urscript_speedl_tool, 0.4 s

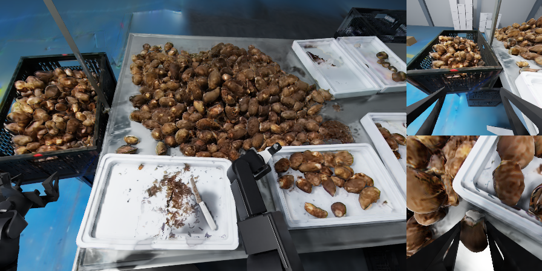R 269 692 323, 42 84 36, 55 8 -83, 46. L -456 620 222, -8 36 93, 100 -3 10, 99. Camera 714, 7 84 54, 100 -8 0

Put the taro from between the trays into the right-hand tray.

speedl(in_tool([0.003, 0.001, -0.003, 0.00, 0.01, 0.01]), a=5) # right
rq_move(154) # right
speedl(in_tool([0.000, 0.000, 0.000, 0.00, 0.00, 0.00]), a=5) # left
rq_move(2) # left
